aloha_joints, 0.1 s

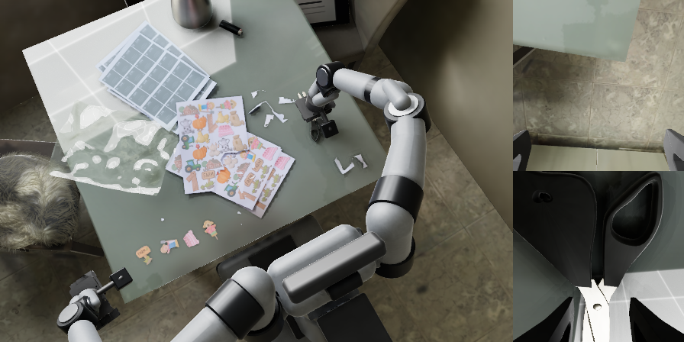R joints -65 40 -89 -64 -61 -48 -23, 411 -265 21, -2 0 -100, 5 100 0, 36. L joints -67 99 -96 -96 -2 -7 -43, 192 500 108, 0 0 -100, -99 -15 0, 87. Camera 33 128 1391, 21 -11 -97, -46 -89 0
[-1.171, 1.735, -1.682, -1.674, -0.027, -0.130, -0.752, 0.96, -1.132, 0.694, -1.550, -1.118, -1.059, -0.832, -0.393, 0.40]

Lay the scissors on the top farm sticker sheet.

[-1.171, 1.735, -1.682, -1.674, -0.027, -0.130, -0.752, 0.97, -1.136, 0.700, -1.551, -1.125, -1.055, -0.813, -0.400, 0.40]
